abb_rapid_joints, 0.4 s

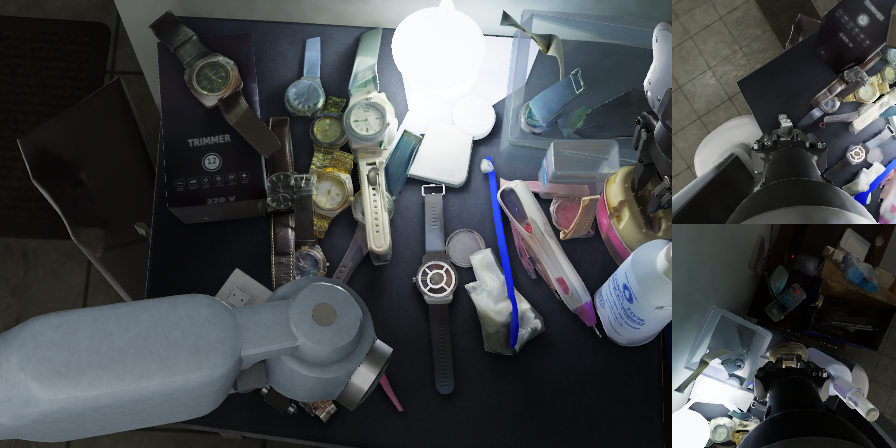R joints -9 44 -39 80 158 14 83, 453 -289 105, -10 -3 -99, -95 -28 11, 26. L joints 16 -58 63 -102 -141 -44 -73, 284 74 24, 5 7 -100, 82 -58 0, 33. Camera 115 36 1101, 30 0 -95, -1 -100 0
T_ROB_R: MoveAbsJ [-9.1,44.1,-38.7,79.9,157.9,14.3,82.5], vmax, fine, tool0;
T_ROB_R: g_MoveTo 26.0;
T_ROB_L: MoveAbsJ [16.4,-58.2,62.8,-102.3,-141.1,-43.6,-72.7], vmax, fine, tool0;
T_ROB_L: g_MoveTo 33.1;

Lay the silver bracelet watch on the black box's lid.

T_ROB_R: MoveAbsJ [-8.5,46.9,-38.8,88.5,156.1,28.1,85.5], vmax, fine, tool0;
T_ROB_R: g_MoveTo 9.0;
T_ROB_L: MoveAbsJ [8.6,-54.3,58.7,-108.4,-144.4,-44.5,-80.8], vmax, fine, tool0;
T_ROB_L: g_MoveTo 21.9;
